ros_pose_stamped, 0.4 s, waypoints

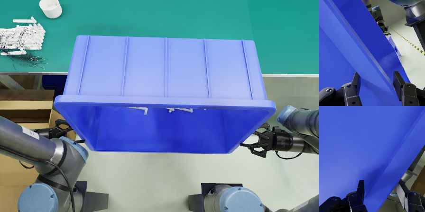R 252 -393 737, 10 99 -14, -87 2 -50, 48. L 254 253 740, 11 -99 -3, -86 -8 -50, 49. Camera 20 -44 1694, 36 -1 -93, 1 -100 2
right_pose: {position: {x: 0.2518, y: -0.3929, z: 0.7374}, orientation: {x: -0.633, y: 0.409, z: 0.298, w: 0.586}}
right_gripper: {position: 0.0485}
left_pose: {position: {x: 0.2538, y: 0.2528, z: 0.7398}, orientation: {x: 0.393, y: -0.598, z: 0.622, w: 0.317}}
left_gripper: {position: 0.0487}

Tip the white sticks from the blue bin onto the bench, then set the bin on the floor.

right_pose: {position: {x: 0.2782, y: -0.3672, z: 0.8803}, orientation: {x: -0.633, y: 0.409, z: 0.298, w: 0.586}}
right_gripper: {position: 0.0237}
left_pose: {position: {x: 0.2786, y: 0.2791, z: 0.8825}, orientation: {x: 0.391, y: -0.599, z: 0.622, w: 0.318}}
left_gripper: {position: 0.0243}
